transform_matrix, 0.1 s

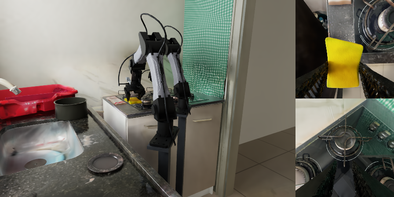R 298 -625 94, 5 -59 -80, -99 -10 1, 37. L 300 -164 57, 25 -25 -94, -71 -70 0, 70. Camera -186 922 348, 33 -91 -23, -94 -34 0
right matrix: 0.086 -0.995 0.051 0.298 -0.798 -0.099 -0.594 -0.625 0.596 0.010 -0.803 0.094; gripper: 0.037
left matrix: 0.656 -0.712 0.251 0.300 -0.667 -0.702 -0.249 -0.164 0.353 -0.004 -0.935 0.057; gripper: 0.070

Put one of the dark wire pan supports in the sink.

right matrix: 0.070 -0.996 0.047 0.296 -0.797 -0.085 -0.598 -0.628 0.600 0.004 -0.800 0.094; gripper: 0.036
left matrix: 0.655 -0.714 0.249 0.302 -0.667 -0.701 -0.254 -0.165 0.356 0.000 -0.934 0.057; gripper: 0.055
